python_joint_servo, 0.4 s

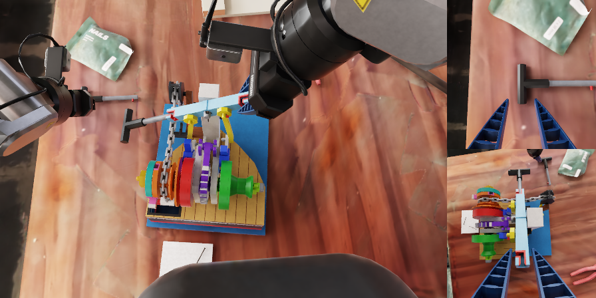R joints -106 -66 75 -96 63 -71 65, 407 -61 281, 8 41 -91, 99 -16 1, 29. L joints -86 61 -103 -77 -102 -35 -139, 555 298 37, 48 3 -87, 0 -100 -4, 38. Camera 134 -7 775, 37 -3 -93, -7 -100 0
right.servo_j([-1.850, -1.155, 1.313, -1.673, 1.094, -1.242, 1.128])
right.gripper.move(0.029)
left.servo_j([-1.506, 1.068, -1.805, -1.339, -1.785, -0.603, -2.425])
left.gripper.move(0.038)

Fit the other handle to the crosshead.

right.servo_j([-1.882, -1.162, 1.358, -1.675, 1.069, -1.220, 1.117])
right.gripper.move(0.030)
left.servo_j([-1.426, 1.032, -1.707, -1.268, -1.803, -0.627, -2.369])
left.gripper.move(0.037)
